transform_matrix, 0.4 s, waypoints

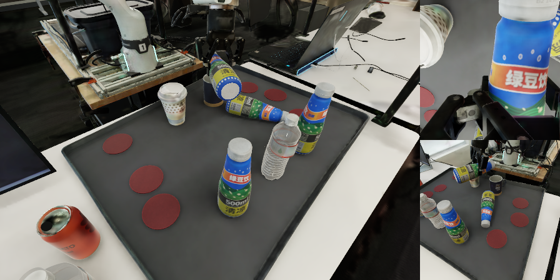R 505 41 180, 16 -17 -97, 43 90 -9, 62. Camera 943 -350 477, -55 44 -71, 64 77 -1
matrix: -0.887 0.434 0.156 0.505 0.409 0.896 -0.171 0.041 -0.214 -0.088 -0.973 0.180; gripper: 0.062

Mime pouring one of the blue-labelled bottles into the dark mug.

matrix: -0.856 0.491 0.162 0.493 0.455 0.864 -0.218 0.051 -0.247 -0.113 -0.962 0.174; gripper: 0.022
